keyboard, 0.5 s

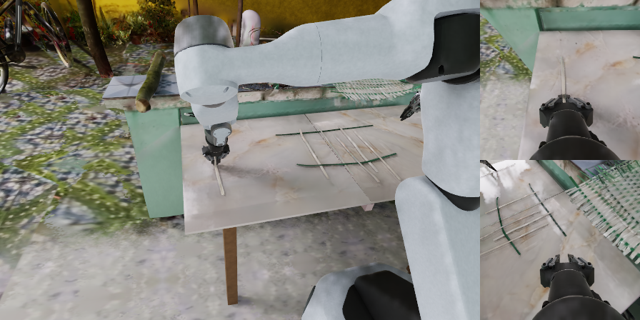R 687 584 1051, -40 91 15, 35 0 94, 27. L -93 645 814, -10 90 42, 97 0 23, 10. Camera 655, 0 61 79, 100 0 0

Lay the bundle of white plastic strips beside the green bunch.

L> r10 x10
